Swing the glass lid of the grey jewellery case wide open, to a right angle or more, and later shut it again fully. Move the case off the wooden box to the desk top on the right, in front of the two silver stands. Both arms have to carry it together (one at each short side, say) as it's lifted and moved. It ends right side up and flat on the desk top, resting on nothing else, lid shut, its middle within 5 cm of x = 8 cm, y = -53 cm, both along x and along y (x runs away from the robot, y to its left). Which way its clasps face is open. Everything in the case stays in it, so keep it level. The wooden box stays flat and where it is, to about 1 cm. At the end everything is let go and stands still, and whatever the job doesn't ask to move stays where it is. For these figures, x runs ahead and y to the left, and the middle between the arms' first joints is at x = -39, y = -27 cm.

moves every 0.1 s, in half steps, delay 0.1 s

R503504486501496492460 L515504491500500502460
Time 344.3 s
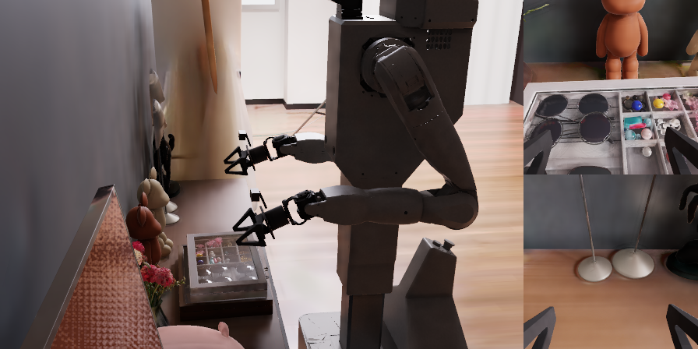C520 R467678766406533491490499599089e626672775 L481685637409539487488504599089e639671662

R506506477504494484460 L526502483500500504460
R510508459506490479460 L545512470502500502460
R509500451506488477468 L555516470502502502478
R507500448509486475484 L558516466500502504493
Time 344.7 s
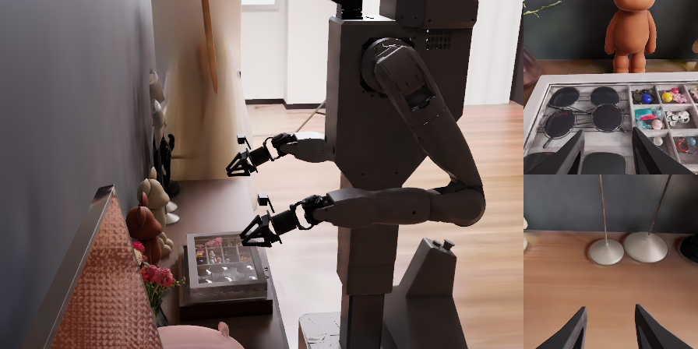C520 R469682760412546487485499599033e625672776 L487686632408536486486503599035e644668662

R507502448509486473500 L560520466500500504500
R503498468506490484500 L538514480
R501496470506492484500 L538518482502502502500
R510506465506490484500 L540520478504502504500
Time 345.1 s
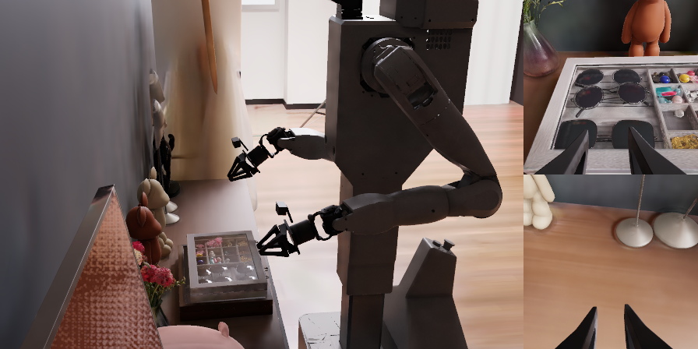C520 R472684749422560481476499597022e618674778 L498689625407534486486503599031e654662661

R502500476505492486500 L526514483
R499498488503496488500e394472732 L521516490
R501502492510494483500e359460759 L517514496500502502500
R503504488512492479500e342452747 L517514490
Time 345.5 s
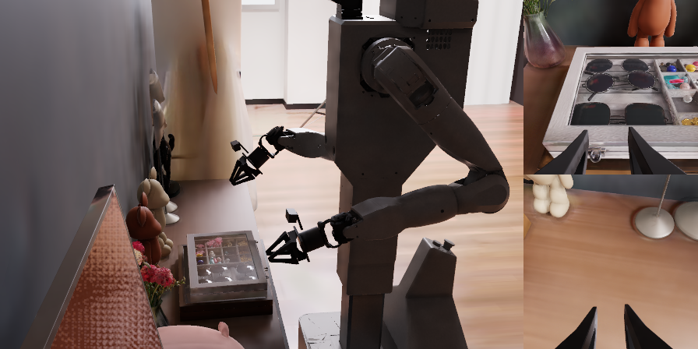C520 R473684743427565477472502596022e613675787 L504692621406532486485502599031e658659661

R508510479513490475500e336448722 L520520486502502502500e507494513
R514516479513490473500e343446693 L519520488e505496515
R513516493515492475500e360448665 L511512493
R512516499516492478500e378452632 L504510502
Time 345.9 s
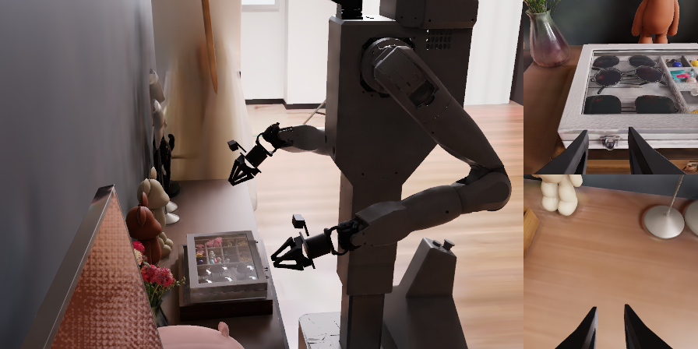C520 R473684738432569475469504595022e600672807 L507694618406530486486502599031e659658662

R508514503516492482500e395458602 L500512502
R502508504514494485500e416468572 L500514500
R491500505509496493500e439478544 L500514500
R490496501506496497500 L500512502
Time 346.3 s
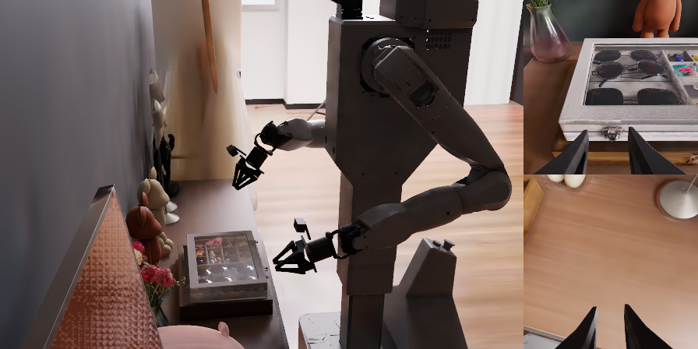C520 R477687736442578476465502594022e585667822 L508697617406530486486501599031e660658662

R492496499 L498508502
Re480488518 L498504502
R496500504e484488518 L496500504e495504508
R495498508 L495498506e495504508
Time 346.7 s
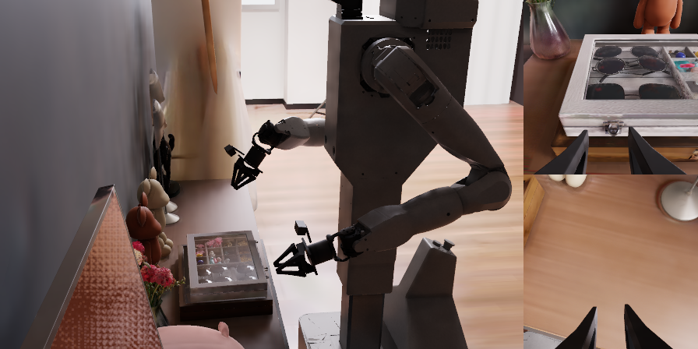C520 R477686734444579476463503593022e581666823 L509698617406530487486501599031e660658662

R489494513 L496500504
R491496509 L496500504
R496498504 L496500502
hold
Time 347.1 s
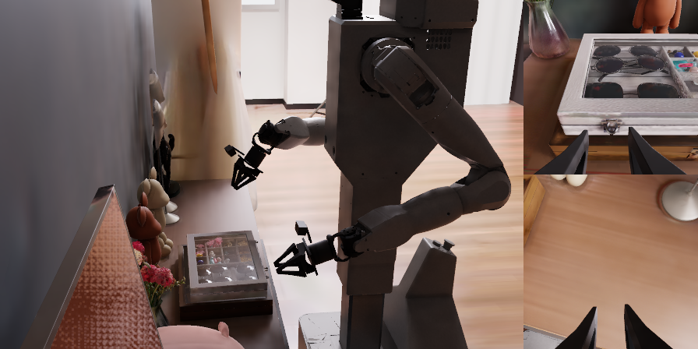C520 R476686734443579476463502593022e580665825 L509699617406530487486500599031e660658663

hold
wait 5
L492512501
L486522501500500502500
L484524500
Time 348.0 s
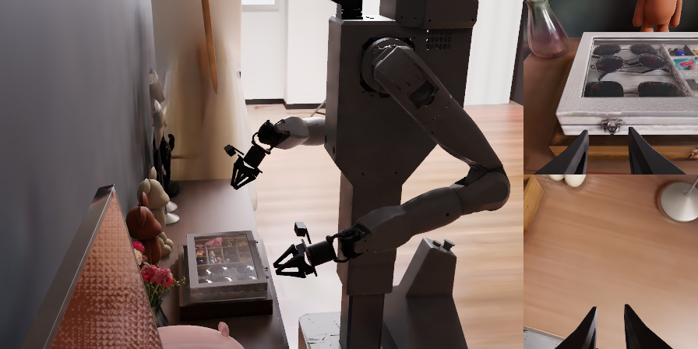C520 R476686735443579477464501593022e579665825 L508700617406531487486501599031e659659663

L486516501
L490510499
L490508499
L488508501
